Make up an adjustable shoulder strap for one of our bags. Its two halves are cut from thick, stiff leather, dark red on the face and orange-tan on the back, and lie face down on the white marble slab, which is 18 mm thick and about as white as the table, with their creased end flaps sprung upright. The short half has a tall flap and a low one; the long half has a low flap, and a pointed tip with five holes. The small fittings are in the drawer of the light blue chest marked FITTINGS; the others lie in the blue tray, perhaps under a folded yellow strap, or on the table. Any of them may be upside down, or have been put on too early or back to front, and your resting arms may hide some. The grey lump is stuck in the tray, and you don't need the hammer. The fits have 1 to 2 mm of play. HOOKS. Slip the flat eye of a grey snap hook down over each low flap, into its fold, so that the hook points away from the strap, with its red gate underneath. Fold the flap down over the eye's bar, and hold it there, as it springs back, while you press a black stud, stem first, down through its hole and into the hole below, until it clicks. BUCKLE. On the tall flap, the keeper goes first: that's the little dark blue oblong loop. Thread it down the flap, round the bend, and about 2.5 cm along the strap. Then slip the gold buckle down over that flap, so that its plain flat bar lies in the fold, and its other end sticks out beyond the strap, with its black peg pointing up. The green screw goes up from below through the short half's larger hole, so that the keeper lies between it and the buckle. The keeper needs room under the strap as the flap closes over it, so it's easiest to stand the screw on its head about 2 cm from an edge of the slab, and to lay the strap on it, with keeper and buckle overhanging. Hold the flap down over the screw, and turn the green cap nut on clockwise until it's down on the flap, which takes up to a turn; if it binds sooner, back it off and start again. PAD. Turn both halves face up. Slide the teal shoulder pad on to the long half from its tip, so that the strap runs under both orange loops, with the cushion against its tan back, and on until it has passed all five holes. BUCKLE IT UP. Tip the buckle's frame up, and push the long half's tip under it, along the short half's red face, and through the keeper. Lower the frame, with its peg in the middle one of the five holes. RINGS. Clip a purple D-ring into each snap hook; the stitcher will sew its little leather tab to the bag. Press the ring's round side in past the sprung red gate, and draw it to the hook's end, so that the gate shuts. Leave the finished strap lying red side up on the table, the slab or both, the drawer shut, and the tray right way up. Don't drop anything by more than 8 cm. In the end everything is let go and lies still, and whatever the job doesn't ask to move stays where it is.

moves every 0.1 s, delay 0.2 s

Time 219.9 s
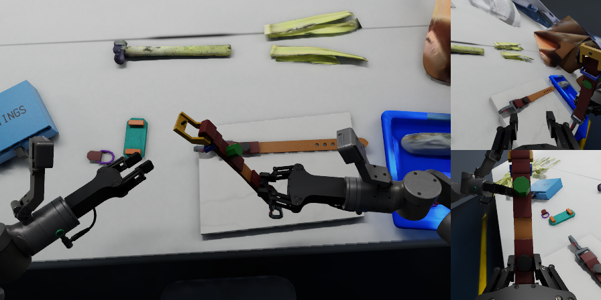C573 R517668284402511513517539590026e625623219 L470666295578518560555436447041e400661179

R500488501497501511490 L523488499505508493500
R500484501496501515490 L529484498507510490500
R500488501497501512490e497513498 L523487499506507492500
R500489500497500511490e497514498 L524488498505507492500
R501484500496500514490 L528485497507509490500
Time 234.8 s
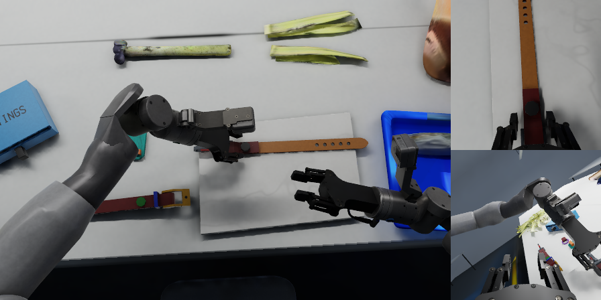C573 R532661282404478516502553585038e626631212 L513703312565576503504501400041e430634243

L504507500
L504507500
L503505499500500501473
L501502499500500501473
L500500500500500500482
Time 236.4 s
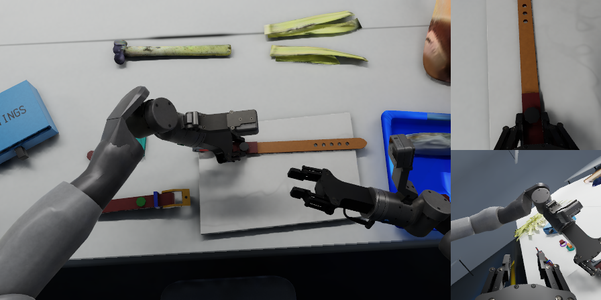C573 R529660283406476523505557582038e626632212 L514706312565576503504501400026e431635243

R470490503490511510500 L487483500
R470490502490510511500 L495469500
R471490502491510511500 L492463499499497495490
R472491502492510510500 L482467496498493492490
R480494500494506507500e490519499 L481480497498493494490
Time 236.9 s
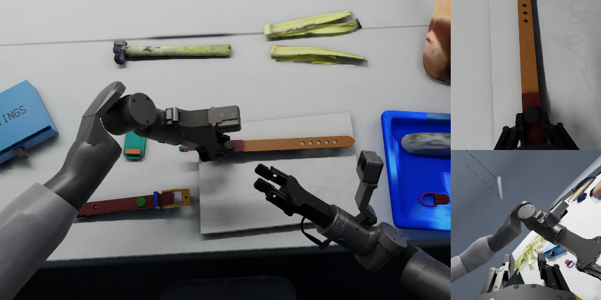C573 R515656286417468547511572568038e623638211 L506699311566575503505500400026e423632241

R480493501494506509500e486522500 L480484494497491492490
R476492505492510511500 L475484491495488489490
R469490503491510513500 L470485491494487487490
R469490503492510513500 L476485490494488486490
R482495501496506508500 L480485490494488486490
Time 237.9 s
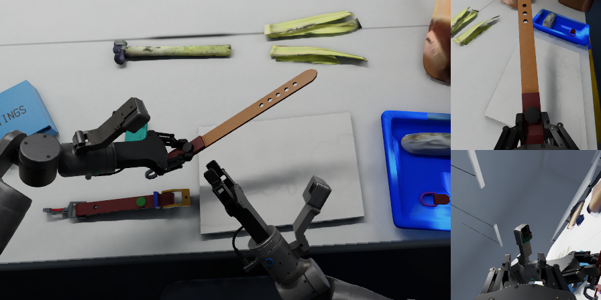C573 R497650288440462570505586551038e608655214 L486679303587545523537474411026e396636217

L491485490492491485490e490509476
L492486490492492484490
L493486490492493484490
L495486490492493484490
L497485490492494484490
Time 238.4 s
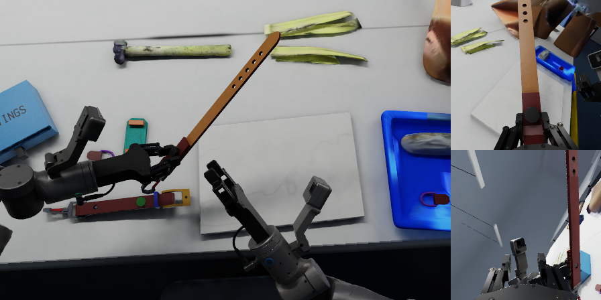C573 R497650288440462570505586551038e608655214 L482671299592522532539451422026e391639205

L498485489492495484490
L500485490492495484490
L502486490492496484490
L505486489492497483490
L507485489492497482490
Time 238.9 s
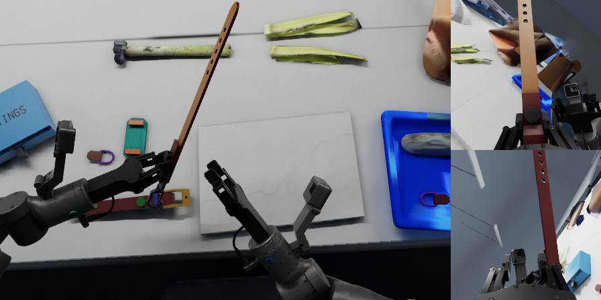C573 R497650288440462570505586551038e608655214 L480662294591499541529430434026e389641197

L511485489492498483490
L513487490494499486490
L512490493496500489490
L510492495496500491490e506513496
L508492496497500493490e506511496
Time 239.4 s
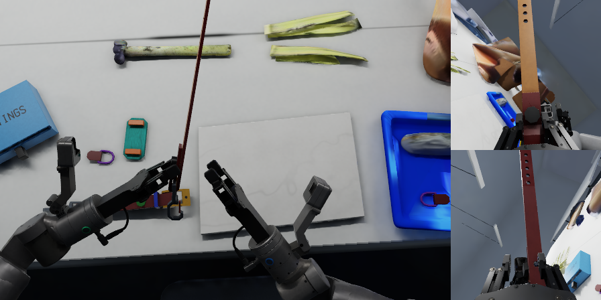C573 R497650288440462570505586551038e608655214 L485655290586479546510418444026e389644193

L507494496498500494490
L506495497498500495490
L506495497498500494490
L506494497498500495490
L506494497499500495490
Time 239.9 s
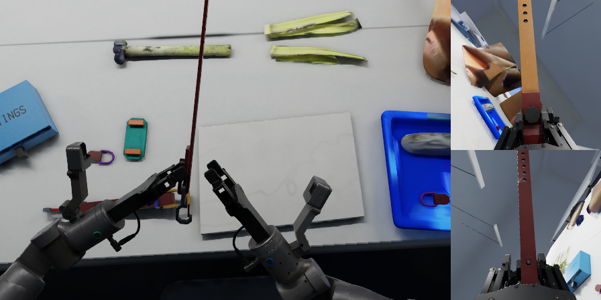C573 R497650288440462570505586551038e608655214 L488653289584472547500414448026e392648192

L504496498500500497490
L502498499
hold
hold
hold
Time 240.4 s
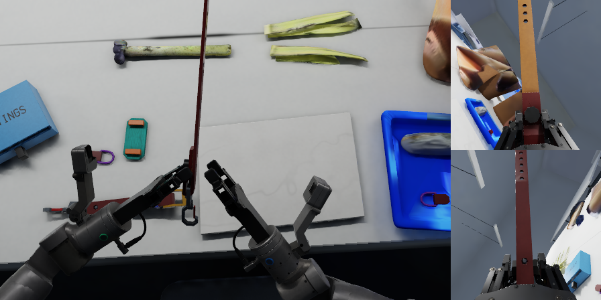C573 R497650288440462570505586551038e608655215 L490651288582468547496414449026e393650192

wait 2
R495497506
R490494510500499499500
R489492510
R492493508
R493495507
R494496506
R496497504
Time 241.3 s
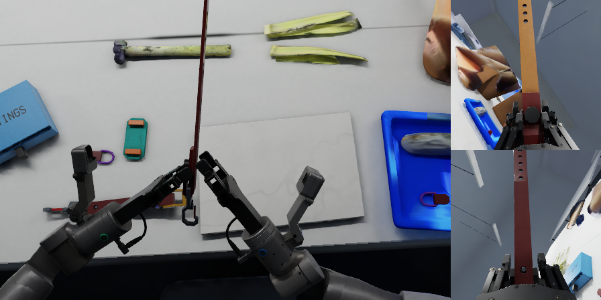C573 R493648291439462570505586551038e606655217 L490651288582468547496414449026e393650192

R496497504
R495497505
R494496506
R495496505
R497497502500500500475
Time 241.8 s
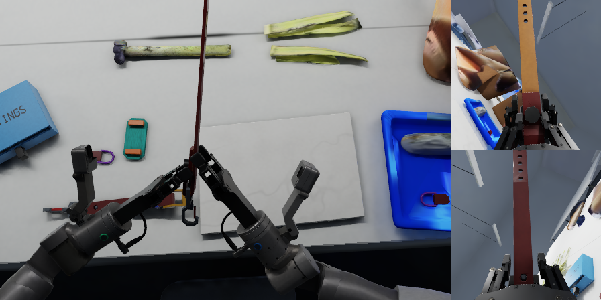C573 R491647294439462570505586551038e604656219 L490651288582468547496414449026e393650192

R499499501500500500475
R499499500500500500484
R499500500500500500489
R499500500500500500489
R500500500500500500489
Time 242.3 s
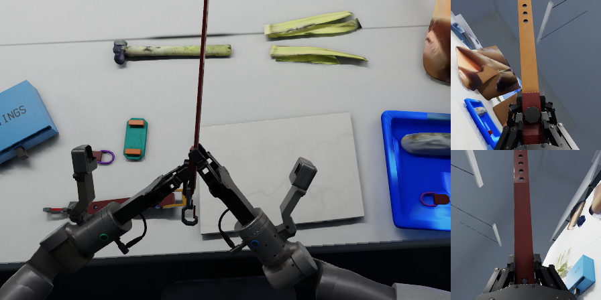C573 R491647295439462570505586551026e603656220 L490651288582468547496414449026e393650192

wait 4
L500500500500500500514
L500500500500500500514
L500501500499500500511
hold
hold
hold
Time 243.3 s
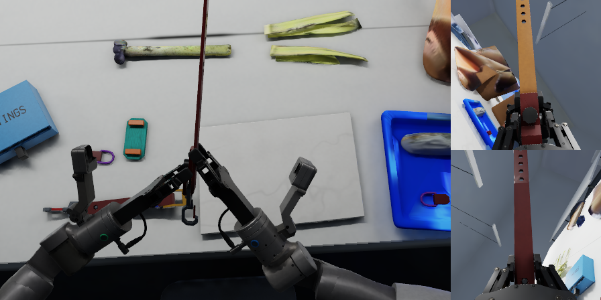C573 R491647295439462570506586551026e603656220 L490651288582467547495414449038e393650192

hold
L487506494
L474510487
R509506500501498492490 L468514484
R517512499502497484490 L469514484
R524513500503497481490 L477518498499495507522
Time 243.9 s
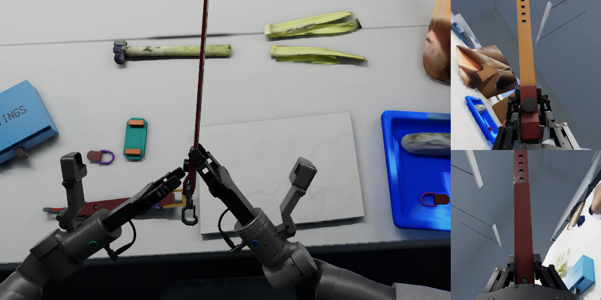C573 R491647294438463569507586551026e605654220 L484653284582467547495414449038e390647189

R522512498503496482490 L485521510498490514522
R523513500504495481490 L490518513498490516514
R523513500504495481490 L491518512498491516500
R524512500505495482490 L491518513498491517500
R523512499505494482490 L491518512498491517500
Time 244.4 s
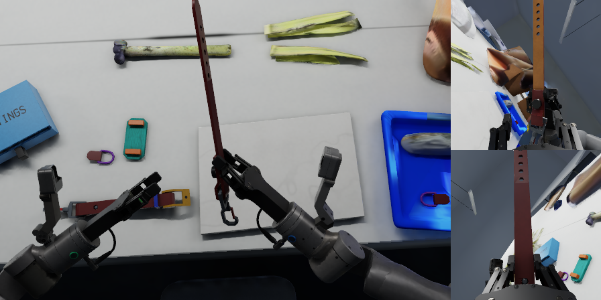C573 R501655294424482562529577557026e618641217 L474663286580485558517413453059e385639184

R524513500505494482490 L490516512498492516500
R525513501505494483490e513482487 L490516513498493516500
R524513501505493483490e510485488 L491516514498493517500
R525513502505493484490 L491515514498493517500
R525512502506492484490 L491515514497494517500
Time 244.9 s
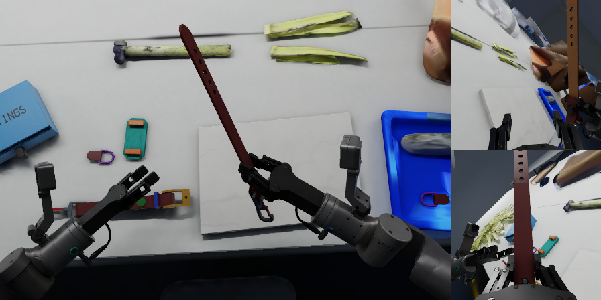C573 R512663293414503551543559568026e626629212 L469673292570512570550421464059e383633183

R525512502506491484490 L491516514497494518500
R524513502506491484490 L492516514497495517500e504511506
R524513503506490485490 L494515513496496517500e506514508
R524513502506489486490 L492515514496495517500
R525513503506490486490 L493514515497496517500
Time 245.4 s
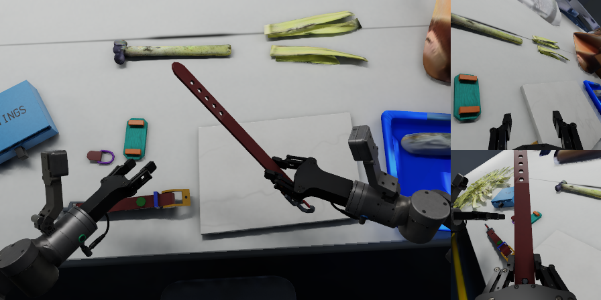C573 R523671292410524537544538581026e629623209 L463684299554539575577440476059e384635186

R525513502506489486490 L494515514496497517500
R524512502506488487490 L492516515495497517500
R523512503506488487490 L492516516494497517500
R522513502506487488490 L492516516494497517500
R523512502506486489490 L492515516494498516500
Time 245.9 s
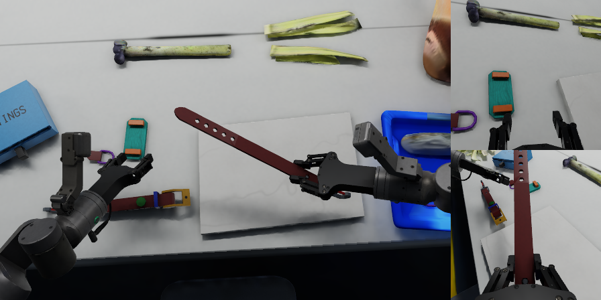C573 R536679291412543521531519593026e629621212 L458693305532561572593466487059e388642194

R523513502506486489490 L492516516493498516500
R513506503504493494490 L495509511496499510500
R510505503503493495490 L498507509497499508500
R513508500503490494490 L493511509496498511500
R513507503503491494490 L496511510496499510500
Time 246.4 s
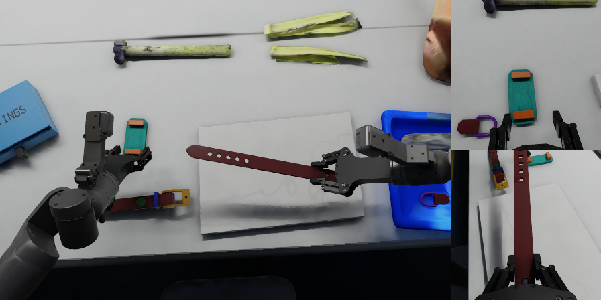C573 R546685291418556507513507599026e627620216 L453701311512575565599490493059e396647206

R507504503502496496490 L498505507497500505500
R505503502502496497490 L500501503
R506504500502495497490
R506503501502495497490
R506503501502495498490
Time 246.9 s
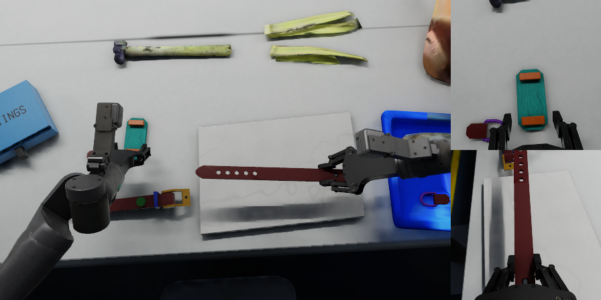C573 R551689291422563499501503600026e625620220 L452704314503579561600500494059e400648212

R506503501502495498490
R506504501501496497490
R504502502501496498490
R502500502
hold
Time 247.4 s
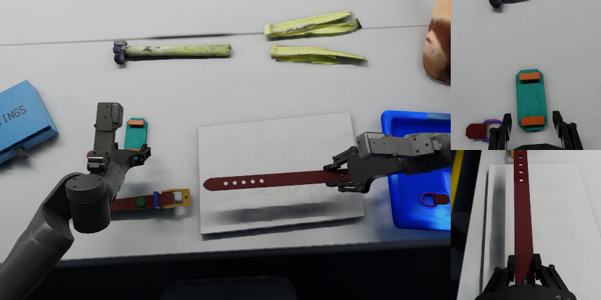C573 R554691291425566494493500600026e623620222 L452704314503579561600500494059e400648212

hold
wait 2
L500506504
L501510506
L502511506501500500500
L502508505
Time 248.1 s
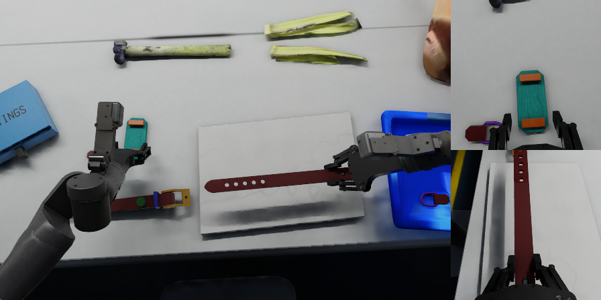C573 R554691291426567493491500600026e623620223 L452706315503579561600500495059e401649212

L502505502
L501505502
L501506504
L501506505
L501505505
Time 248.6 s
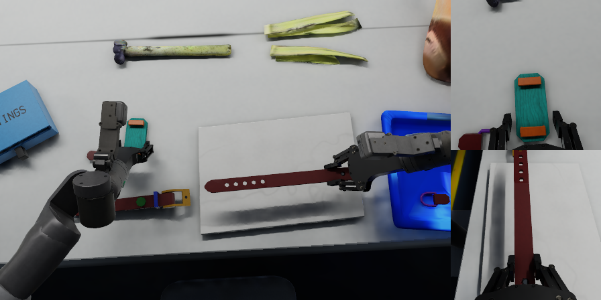C573 R554690291426567493491500600026e623620223 L452710317503578562600500495059e402650213

L500504504
L500502502500500500477
L501500500500500500477
L501500500500500500484
L500500500500500500489
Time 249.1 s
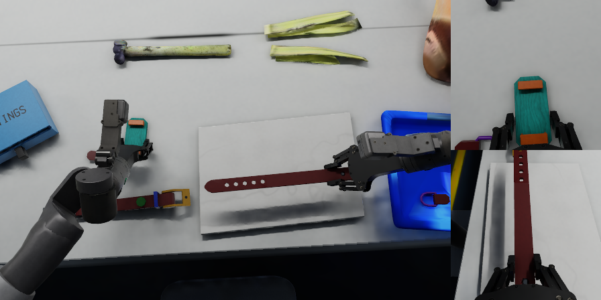C573 R554690291426567493491500600026e623620223 L452711319503578562600500495050e403650214

L500500500500500500489
L500500500500500500489
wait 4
L500485499
L501470499500501500490
L504456497499508501490
L507453491497514502490
L508458489497517503490
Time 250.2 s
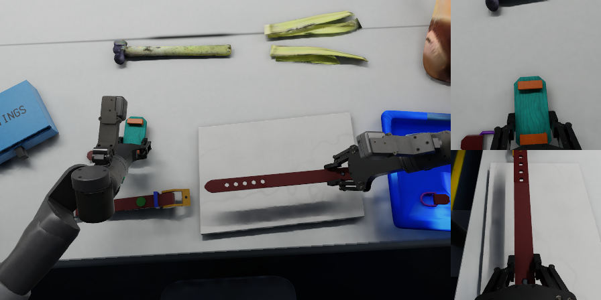C573 R554690291426567493491500600026e623620223 L453704317505580560600500492047e402648215

L510466488498518502490
L510478486497518502490
L508487485497518502490
L509493485498518501490e488475501
L508496484498518501490e488471501
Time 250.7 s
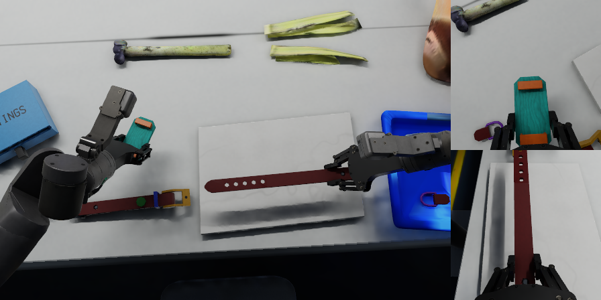C573 R554690291426567493491500600026e623620223 L459689310519584551592502461047e397639216

L507497485498518502490
L508499484498519501490
L509499484499519500490
L508499484499518500490
L509499484499518499490e495478501
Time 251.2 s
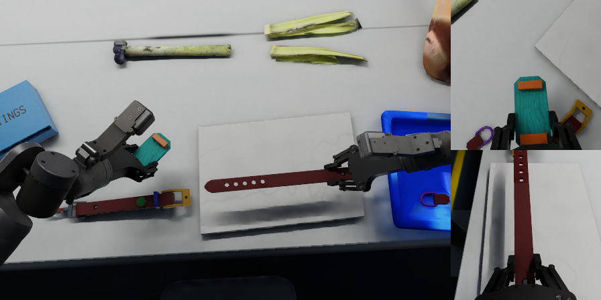C573 R554690291426567493491500600026e623620223 L465688301536586537571501430047e392628216

L509499484500518499490e496479501
L506500486501518499490
L508501485501518498490
L507504485501518497490
L507505484501518496490
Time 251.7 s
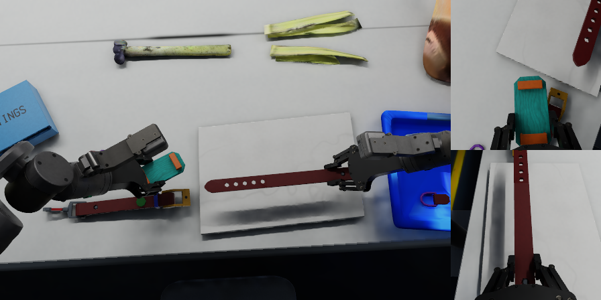C573 R554690291426567493491500600026e623620223 L471688293547585524547499412047e391620216

L506507486501516497490
L505508489501513497490
L505507491501511497490
L503505494500506499490
L504504496500503500490
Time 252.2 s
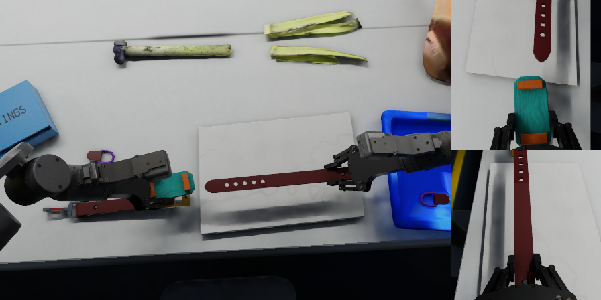C573 R554690291426567493491500600026e623620223 L475690287558581511519500402047e391619216

L506503497500503499490
L508503496500503499490
L507503496500503499490
L507503497500503499490
L505503497
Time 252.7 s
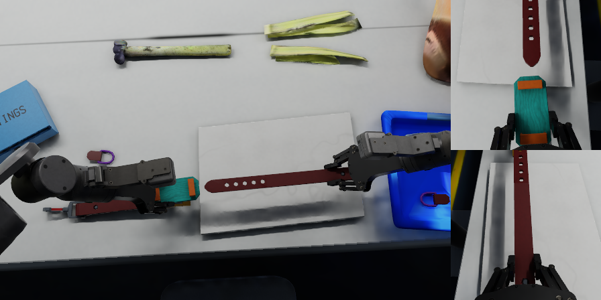C573 R554690291426567493491500600026e623620223 L477691285560580508513500401047e391620217

L503502498
L501501499
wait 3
L504497501500501502490
L507492502500501504490
L506488503
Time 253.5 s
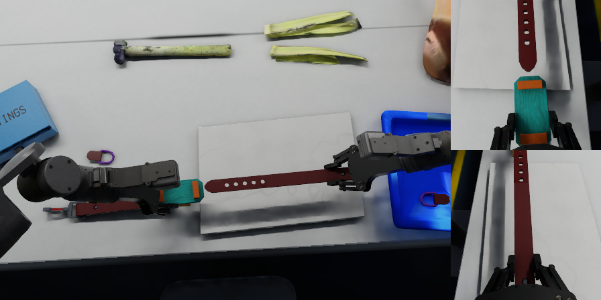C573 R554690291426567493491500600026e623620223 L479692284560580506511500401047e392620218

L503488502
L503491501
L506493500
L511496500
L514498502
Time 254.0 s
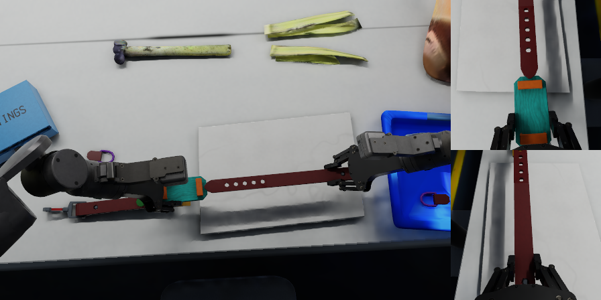C573 R554690291426567493491500600026e623620223 L481688285557582506510500401047e394619221

L516499501
L515500501
L515500501
L514501502
L514501502
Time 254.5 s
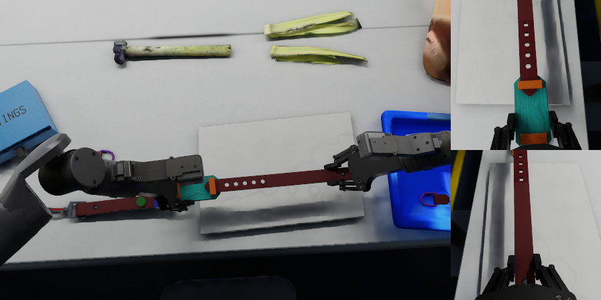C573 R554690291426567493491500600026e623620223 L489688285557582506510500400047e397620225

L514501501
L515500501
L515500501
L515501501
L514501501
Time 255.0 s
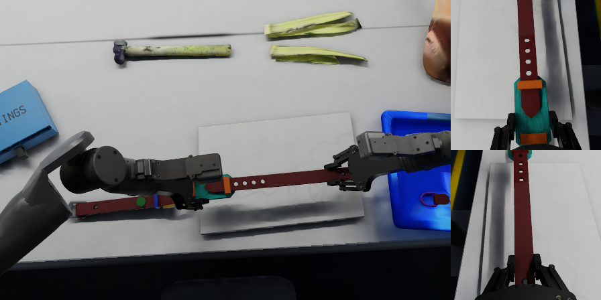C573 R554691291426567493491500600026e623620223 L495689286557582506510500400047e400621228

L514501502
L515501502
L518500501500500499490
L520500501500500497490e510512505
L523500502500500496490e512514505
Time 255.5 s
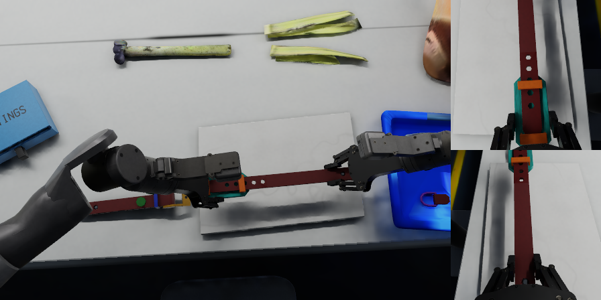C573 R554691291426567493491500600026e623620223 L503689287558582506510501400047e405623232

L525501501500500496490
L529501501
L531500502
L532500502
L531500502
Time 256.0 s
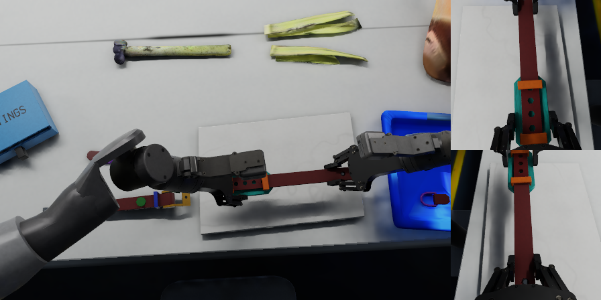C573 R554691291426567493491500600026e623620223 L515690288561579507510501400047e412628236

L529501501
L525501501
L520501501
L511500501
L509500501
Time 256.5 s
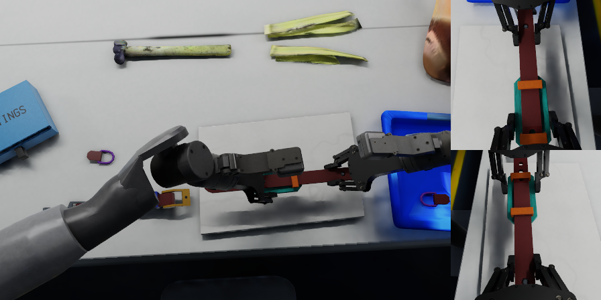C573 R554691291426567493491500600026e623620223 L529690289561579507509501400047e422630241

L509500501
L510500501
L508500501
L508500501
L508500501
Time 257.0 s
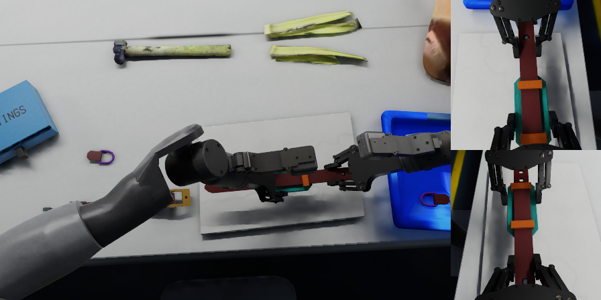C573 R554691291426567493491500600026e623620223 L534690290561579506509501400047e427631243

L508500501
L505499501500500501490
L502499500
Le502504499
Le501505499
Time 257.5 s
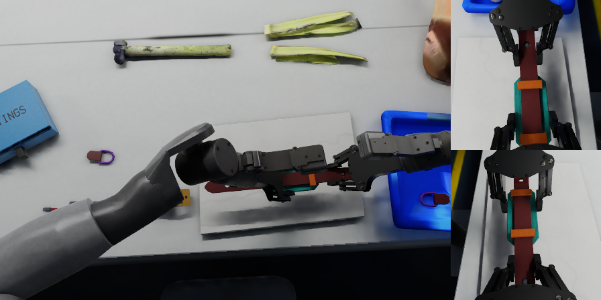C573 R554691291426567493491500600026e623620223 L537691290561579506509501400047e430631244

hold
hold
L501500500500500500514
L501500500500500500513
L500500500500500500510
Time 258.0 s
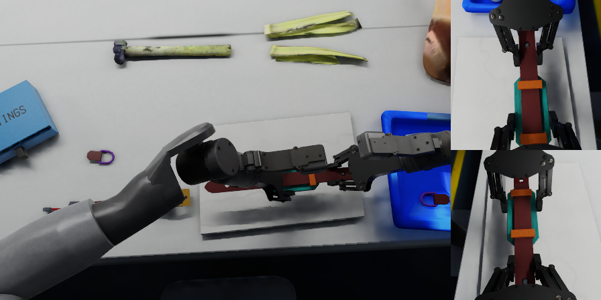C573 R554691291426567493491500600026e623620223 L537690290561579506510501400048e430632244

hold
hold
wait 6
L495493500
L490486500
L487481501
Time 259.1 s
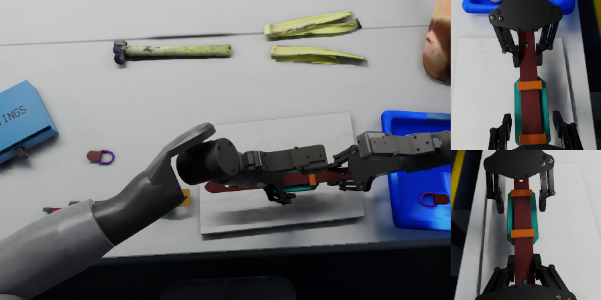C573 R554691291426567494491500600026e623620223 L537690290561579506509501400059e430632244

L488480500
L478492499500500505491
L469504498500500511491
Re501493501 L470509499500500511493
Re501492502 L471508499500501511500
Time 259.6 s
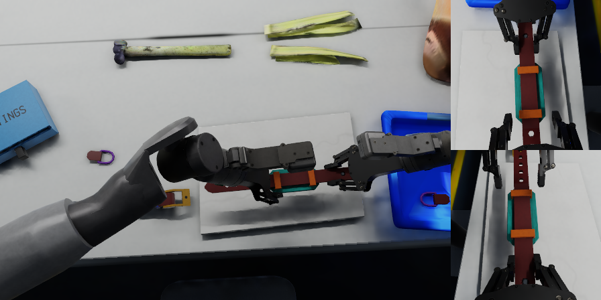C573 R554691291426567494491500600026e623620223 L528685289556582506510500400054e424627243

L467510499500501513500
L470508499500500511500
R497508499500500495490 L470508498500500511500
R495514498500500491490 L467510498500500513500
R493512497500499491490 L470508499500501511500
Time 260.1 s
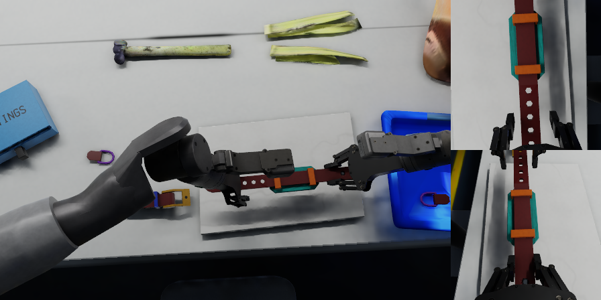C573 R554691291427568494491500600026e623619224 L513690287539592504509500400050e421620243

R496506499501499495490 L470508499500501511500e499479501
L468509499500500512500e500478502
L470508501500500512500
L483504500500500507500
Re500492503 L487503501500500505500
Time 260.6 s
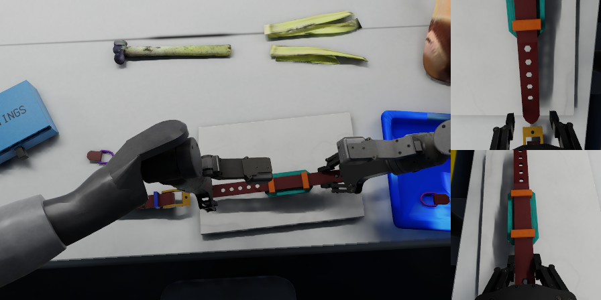C573 R552695291433574494491500600026e622618225 L497696286519598502509500400050e420613243

Re499492503 L486504500500501505500
L486504500500500506500
L488503500500500505500e503487501
L491502500500501503500e503486501
L491501503501501503500
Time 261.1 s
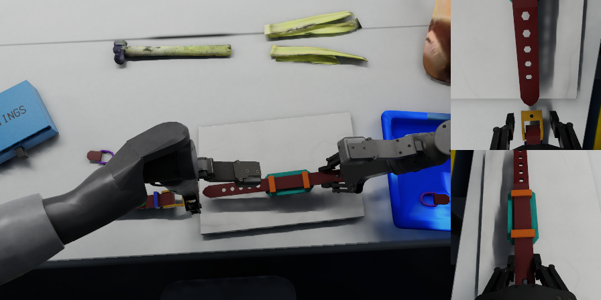C573 R553695291434574494491499600026e622616225 L489698285509600500509500400050e421609244

L493501502501500503500
L493501501501500503500
L493501500500500503500
L495501500e505489501
Le504490501
